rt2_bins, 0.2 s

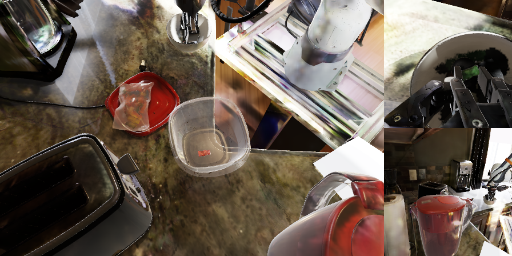R 233 -267 27, 0 0 -100, 54 84 0, 27. Camera 590 139 554, -30 -33 -89, -74 67 0

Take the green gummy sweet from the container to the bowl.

0 128 128 128 128 128 128 254
